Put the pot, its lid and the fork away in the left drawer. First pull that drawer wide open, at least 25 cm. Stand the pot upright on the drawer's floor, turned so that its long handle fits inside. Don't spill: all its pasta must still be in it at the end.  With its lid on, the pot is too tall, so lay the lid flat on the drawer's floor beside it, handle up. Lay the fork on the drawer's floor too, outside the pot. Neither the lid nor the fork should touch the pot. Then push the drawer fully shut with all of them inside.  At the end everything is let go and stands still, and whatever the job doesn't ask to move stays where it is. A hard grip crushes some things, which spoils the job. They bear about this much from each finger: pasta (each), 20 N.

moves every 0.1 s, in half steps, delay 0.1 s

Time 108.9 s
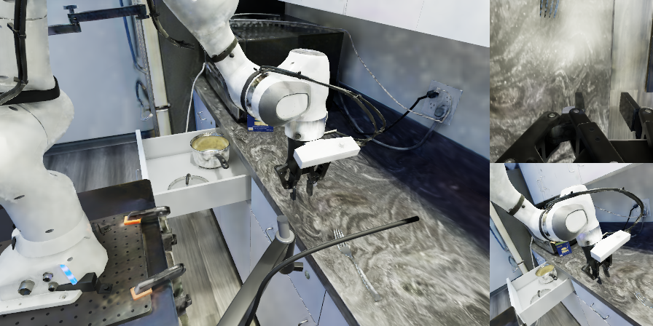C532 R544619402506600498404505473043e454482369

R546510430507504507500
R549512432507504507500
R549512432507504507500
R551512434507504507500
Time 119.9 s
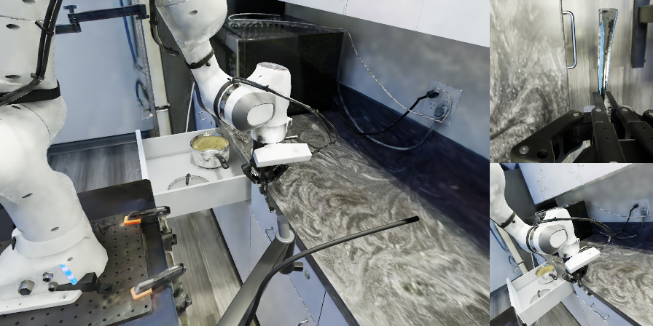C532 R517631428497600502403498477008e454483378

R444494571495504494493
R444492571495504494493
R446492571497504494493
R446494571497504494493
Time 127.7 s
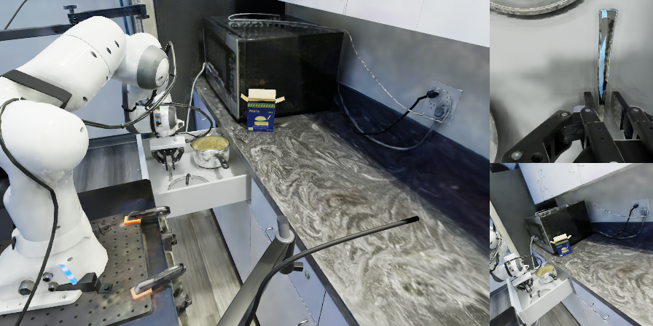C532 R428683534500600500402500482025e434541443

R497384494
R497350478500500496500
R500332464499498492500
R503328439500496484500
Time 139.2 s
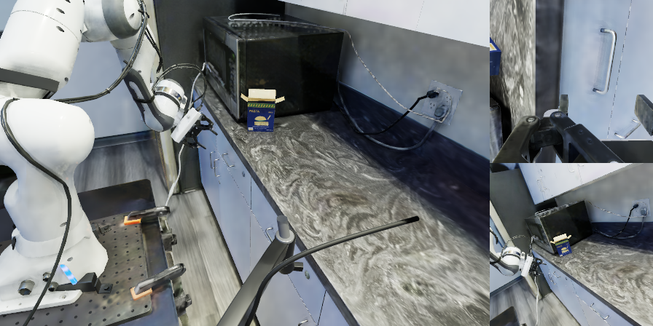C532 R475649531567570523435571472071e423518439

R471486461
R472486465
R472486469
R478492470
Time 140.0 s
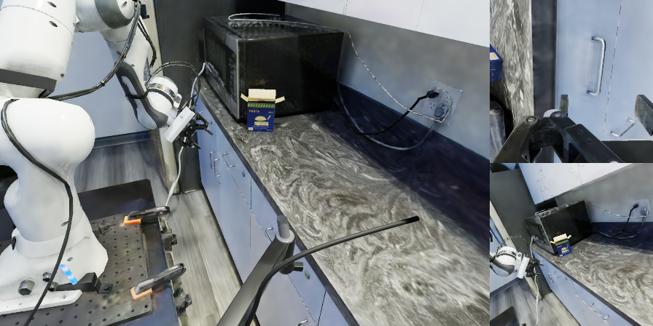C532 R471647526567571522434571474071e421513437

R507504505
R505502507
R505502507
R505502507
R505502507
R503502508
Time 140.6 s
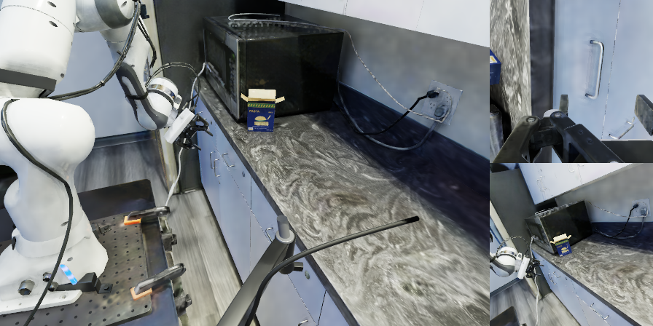C532 R471647526567571522434571474071e421513437

R503504508
R501504506
R498506504
R498508502
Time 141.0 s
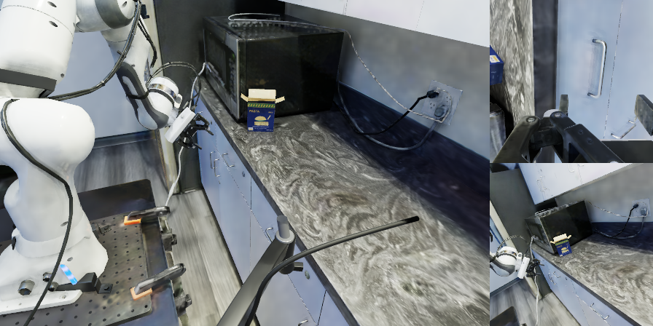C532 R472646526568570522434571475071e421513437

R498508502
R498506502
R498504502
hold
hold
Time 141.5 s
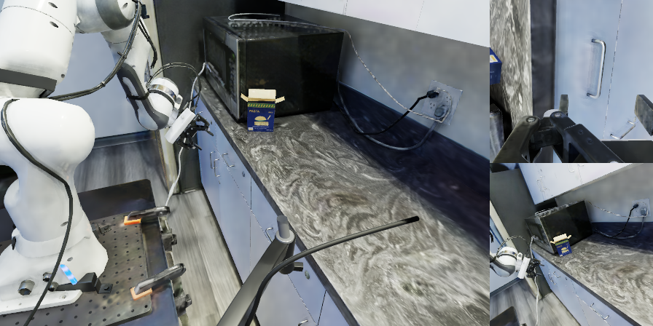C532 R472647526568570522434571474071e421513437

hold
hold
hold
hold
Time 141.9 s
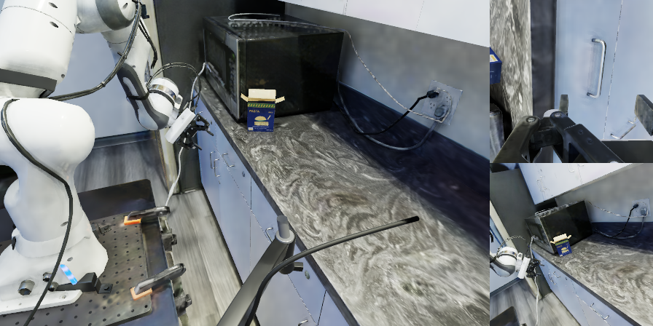C532 R472647527568570522434571474071e421513437

hold
hold
hold
hold
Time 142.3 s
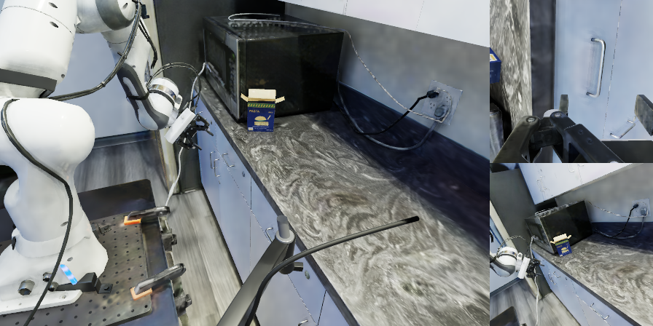C532 R472647527567570522434571474071e421513437

hold
hold
hold
hold
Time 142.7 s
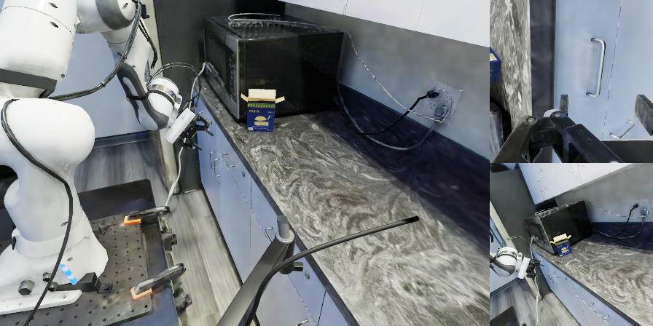C532 R472647527567570522434571474071e421513437

done
